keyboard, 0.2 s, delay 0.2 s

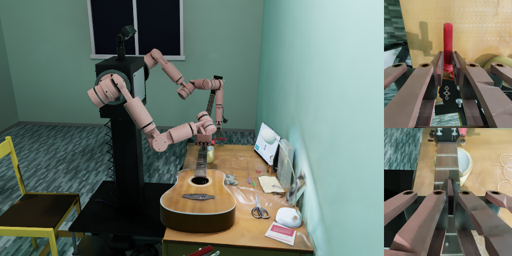R 66 750 1743, 5 76 65, 100 0 -8, 0. L 165 786 1990, 0 99 -14, -7 -14 -99, 13. Camera 867, 0 34 94, 100 0 0

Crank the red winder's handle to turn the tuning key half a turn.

L> d8 s1 x13
